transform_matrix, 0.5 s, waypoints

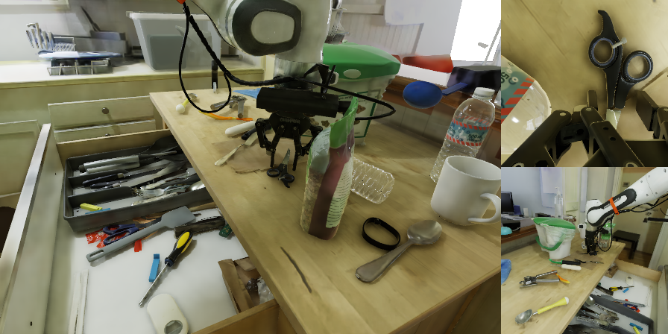R 630 -242 12, -2 1 -100, -60 80 2, 44. Camera 190 -602 307, 60 64 -48, 74 -67 5
matrix: -0.798 -0.602 -0.017 0.630 -0.602 0.798 0.014 -0.242 0.005 0.021 -1.000 0.012; gripper: 0.044

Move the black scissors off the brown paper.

matrix: -0.798 -0.603 -0.018 0.630 -0.603 0.798 0.016 -0.242 0.005 0.023 -1.000 0.012; gripper: 0.000
